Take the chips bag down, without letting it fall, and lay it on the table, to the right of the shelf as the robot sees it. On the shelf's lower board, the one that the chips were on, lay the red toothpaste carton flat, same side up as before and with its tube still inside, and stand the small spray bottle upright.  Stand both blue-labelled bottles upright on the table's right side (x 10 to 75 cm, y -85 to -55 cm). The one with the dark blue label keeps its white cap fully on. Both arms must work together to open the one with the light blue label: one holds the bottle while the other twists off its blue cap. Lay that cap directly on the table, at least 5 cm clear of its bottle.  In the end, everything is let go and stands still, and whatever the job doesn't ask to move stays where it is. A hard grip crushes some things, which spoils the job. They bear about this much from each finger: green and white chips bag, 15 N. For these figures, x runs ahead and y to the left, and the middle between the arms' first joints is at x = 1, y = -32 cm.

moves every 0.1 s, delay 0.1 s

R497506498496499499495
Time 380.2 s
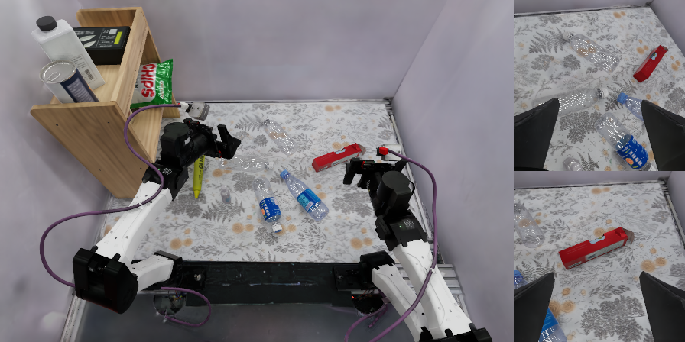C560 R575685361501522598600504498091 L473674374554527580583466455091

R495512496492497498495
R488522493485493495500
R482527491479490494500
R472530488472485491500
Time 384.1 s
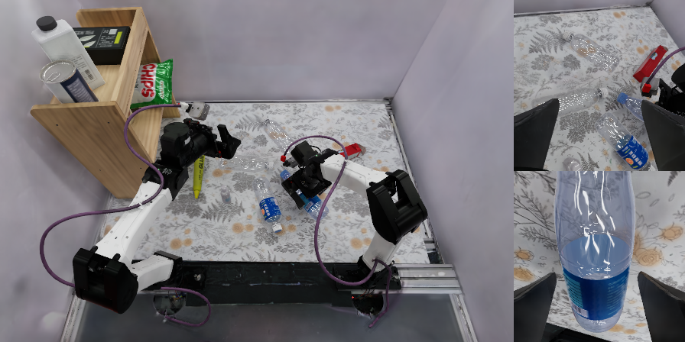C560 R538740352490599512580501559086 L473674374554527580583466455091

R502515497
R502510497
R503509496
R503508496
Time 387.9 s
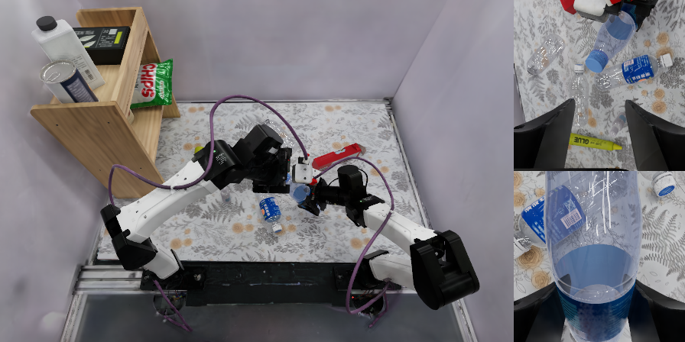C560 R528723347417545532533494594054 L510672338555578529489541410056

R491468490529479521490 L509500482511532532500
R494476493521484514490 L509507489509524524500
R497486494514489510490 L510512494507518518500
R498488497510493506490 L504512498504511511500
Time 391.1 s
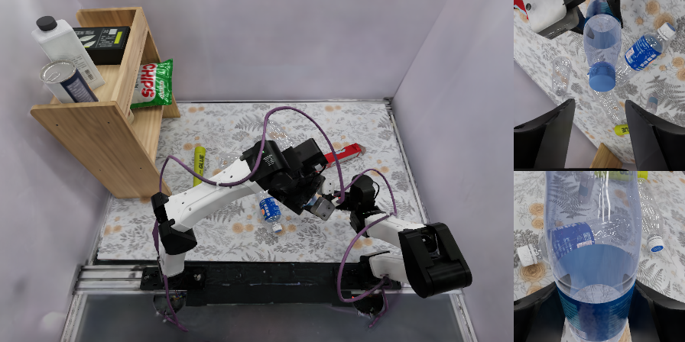C560 R526716344404517522517475595054 L521677333536591521443539428056

L508524508
L506518508501499499500
L504510507
L501506506501499499500
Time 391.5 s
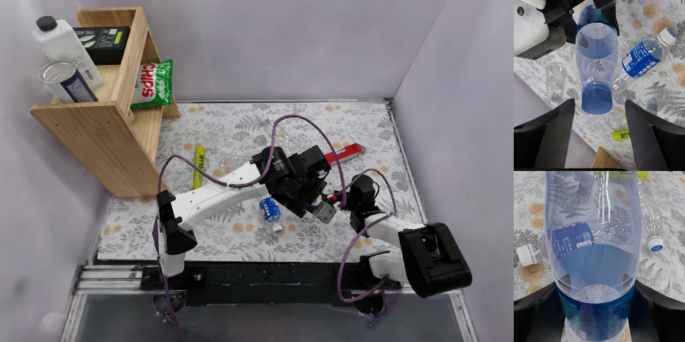C560 R526716344404517522518475595054 L523685334534592520442537428056

L499503505
L498503504
L497503504
L497503504
L497503504
L497503504
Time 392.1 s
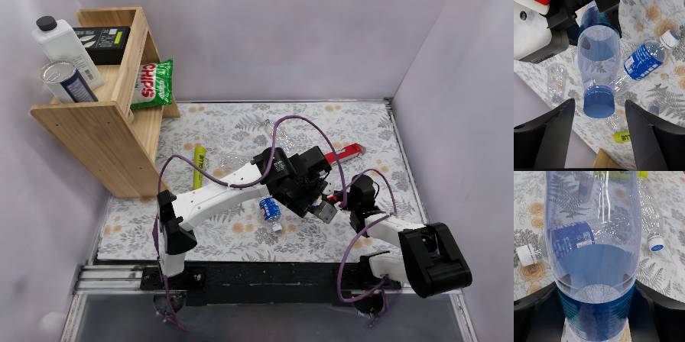C560 R526716344404517522518475595054 L524685334535592521442538428056

L497502503
L498499502
L499497501
L499495500
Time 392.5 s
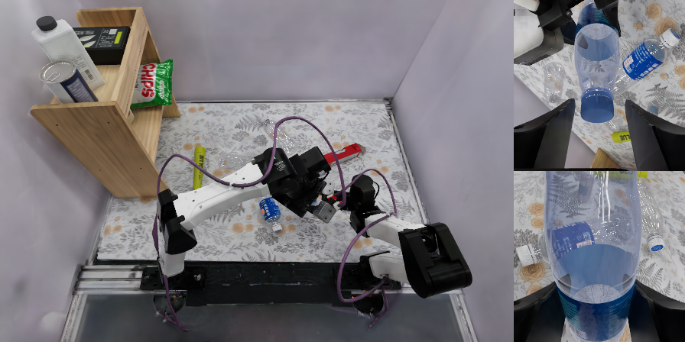C560 R526716344404517522518475595054 L523688335533592521443537427056

L499495500
L499495499
L499497499
hold
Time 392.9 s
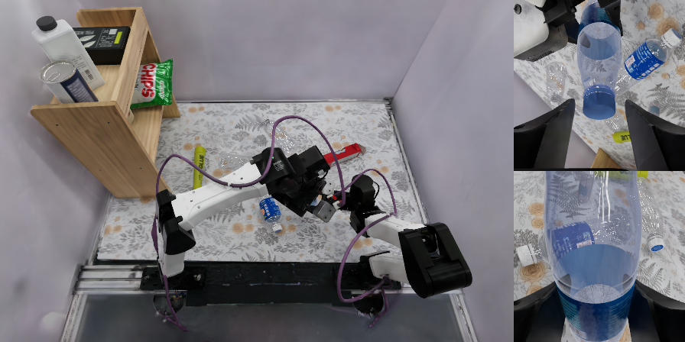C560 R526716344404517522518475595054 L523686335534591521443539427056

hold
hold
L500500500500500500460
L500500500500500500460
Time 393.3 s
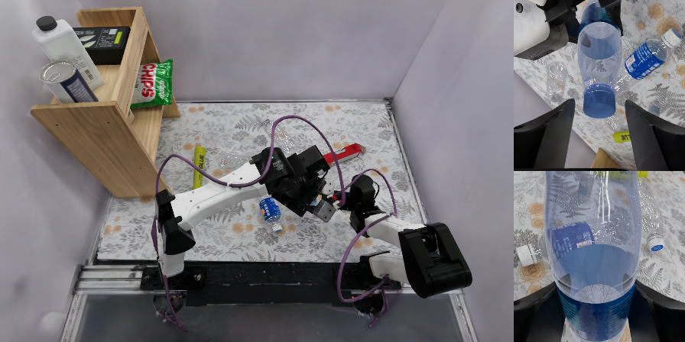C560 R526716344404517522518475595053 L523686335535591522443539427051

L500500500500500500460
L499501499500500501471
L499501499500500501471
L499501499499500500471
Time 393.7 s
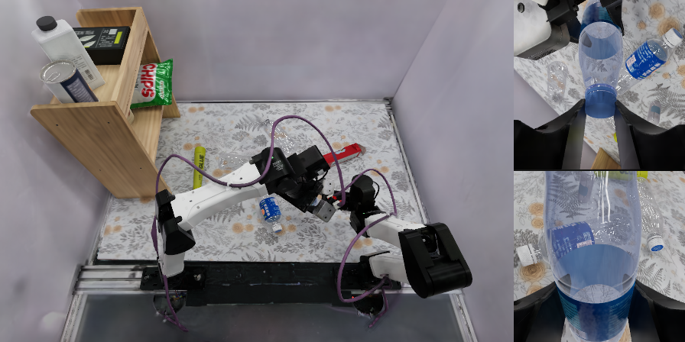C560 R526716344404517522518475595053 L523686336535591522443539428030

L498502498496492499490
L497502496492483497490
L497502496485467494490
L498502496479453491490
L499501498474440488490
R502502502 L500502499471432486490
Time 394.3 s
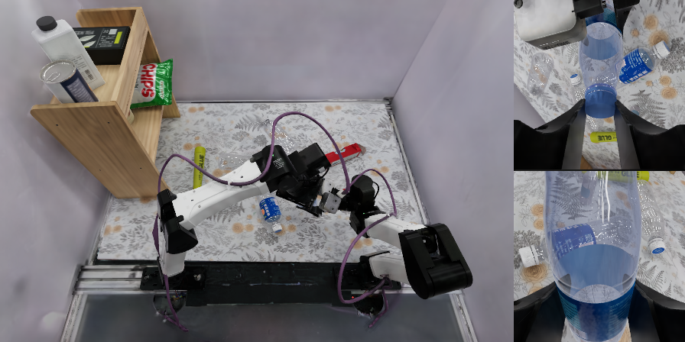C560 R525715343404516521516474595053 L523685335535591522466534412030

R502502501 L502501500469428485490
R501502501 L503501500468427484490
R501502501 L504500501468426484490
R501502501 L504499502469426483490
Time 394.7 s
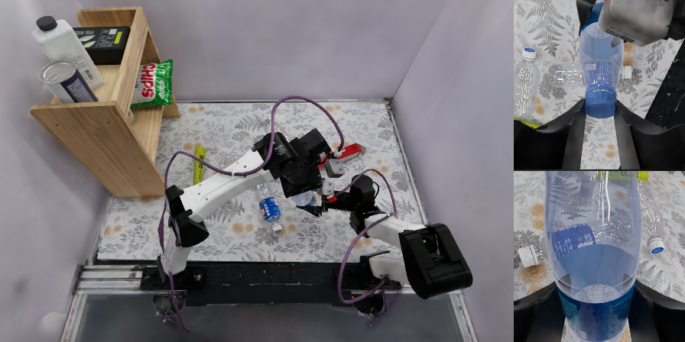C560 R525715343404516521517474595053 L523685336535592520530509405030

R501502501 L504498503469426483490
L505500503469427483490
L504499502468427482490
R499500498 L502498501469427481490
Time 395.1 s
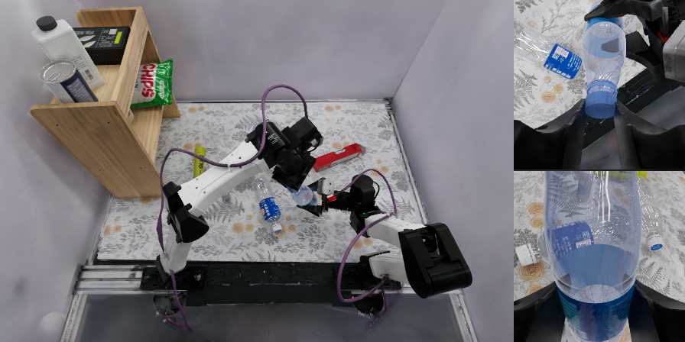C560 R526716344404517523518476595053 L521685338534592520583481447030

R498497499 L499493500470427482490
R498496499 L496492498470428483490
R499497499 L492487495475442487490
R499497499 L490485494481456491490
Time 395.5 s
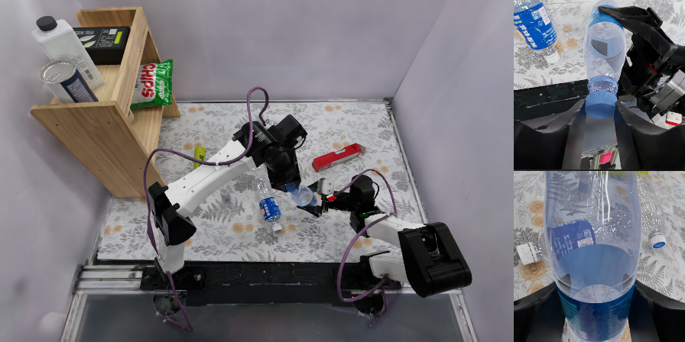C560 R526717344404518523518476595053 L519685337534592518591463516030

R499497499 L494484496489474494490
R499497499 L495487497494486497490
R499498499 L498493498496493499490
R499498499 L499495500498496499490
